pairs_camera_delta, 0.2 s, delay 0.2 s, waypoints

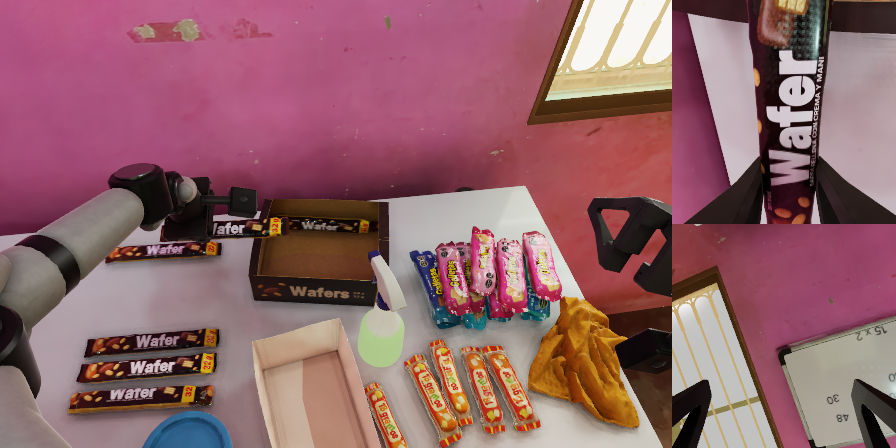R 291 -4 477, -14 -45 88, -94 -22 -26, 89. L -224 11 844, 6 41 91, 5 91 -42, 31. Camera 778, 0 -64 -77

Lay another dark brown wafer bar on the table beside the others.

R: position x=+2 y=+1 z=+2 | L: position x=-34 y=+2 z=+0 rotation rx=+1.4 ry=-2.2 rz=-0.1 grip=-3
